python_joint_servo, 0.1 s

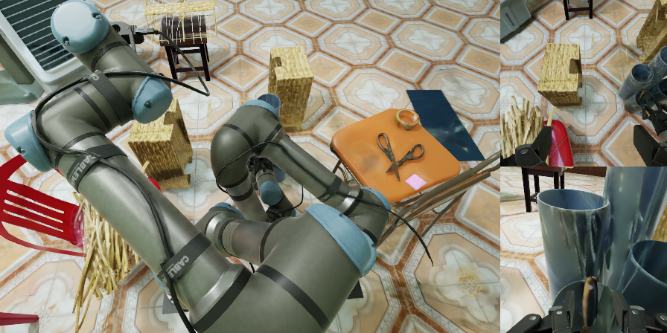R joints -38 -160 -132 73 48 21, 535 -42 279, 89 3 -45, 10 -99 12, 45. L joints -45 -53 -110 -84 71 40, 377 278 801, 51 1 -86, 1 -100 -1, 88. Camera -189 47 1292, 55 -4 -83, -7 -100 0
right.servo_j([-0.663, -2.787, -2.310, 1.269, 0.837, 0.370])
right.gripper.move(0.045)
left.servo_j([-0.794, -0.920, -1.921, -1.471, 1.238, 0.699])
left.gripper.move(0.088)

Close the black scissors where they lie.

right.servo_j([-0.667, -2.762, -2.338, 1.266, 0.844, 0.372])
right.gripper.move(0.066)
